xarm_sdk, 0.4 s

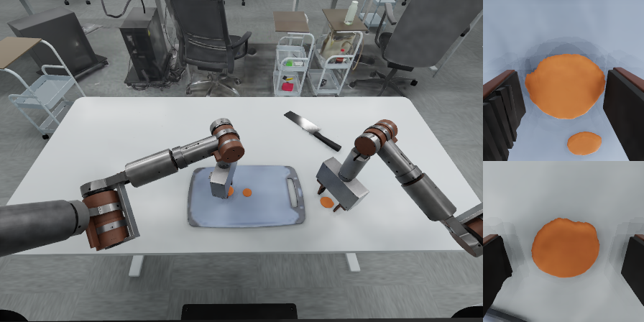R 525 -307 22, 0 1 -100, -86 -50 -1, 69. L 559 45 38, -1 0 -100, 97 -24 -1, 47. Base. Head 0 53. Camera 156 3 724, 60 -1 -80, -1 -100 1
right.set_servo_cartesian([524.5, -307.0, 21.8, -179.6, 0.3, -59.9])
right.set_gripper_position(815)
left.set_servo_cartesian([558.8, 45.2, 37.7, -179.6, 0.1, 76.1])
left.set_gripper_position(551)
base.move(0.0, 0.0, 0.0)
head.move(0.0, 53.0)

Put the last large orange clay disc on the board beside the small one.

right.set_servo_cartesian([525.3, -307.5, 18.9, -179.6, 0.4, -59.9])
right.set_gripper_position(807)
left.set_servo_cartesian([558.8, 45.2, 37.8, -179.6, 0.1, 76.1])
left.set_gripper_position(482)
